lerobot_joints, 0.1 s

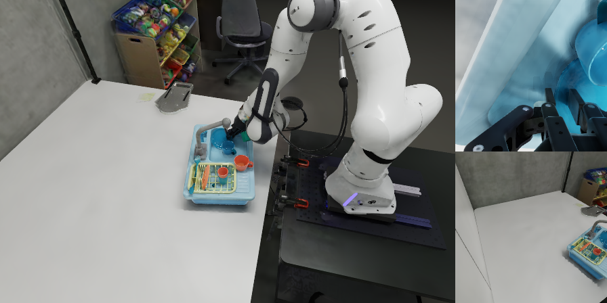R joints -44 45 11 -141 -4 209 17, 465 -243 73, 43 -11 -90, 70 66 26, 23. Camera 300 543 908, 14 -63 -76, -98 -22 0
{"j1.pos": -43.6, "j2.pos": 45.1, "j3.pos": 10.9, "j4.pos": -140.8, "j5.pos": -4.2, "j6.pos": 209.3, "j7.pos": 16.5, "grip.pos": 26}

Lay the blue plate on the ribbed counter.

{"j1.pos": -43.5, "j2.pos": 44.4, "j3.pos": 10.9, "j4.pos": -141.0, "j5.pos": -4.0, "j6.pos": 208.3, "j7.pos": 16.6, "grip.pos": 0}
